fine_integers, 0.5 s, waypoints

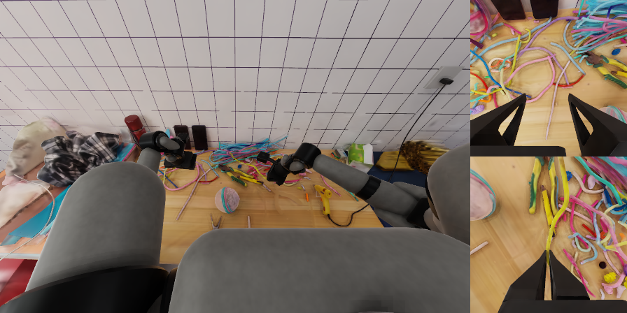R 461 -91 81, 21 32 -92, 85 -53 1, 5. L 501 281 133, 41 -3 -91, -9 -100 -1, 74. Base. Camera 63 60 631, 70 0 -71, 0 -100 -1
46148,-9079,8122,-25422,-14207,-5189,455,50102,28073,13335,30570,-1473,6628,7375,0,0,0

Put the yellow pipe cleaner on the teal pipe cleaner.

48384,-18327,11532,-26790,-11680,-5797,0,50482,26644,13130,30348,-3595,6198,7496,0,0,-4
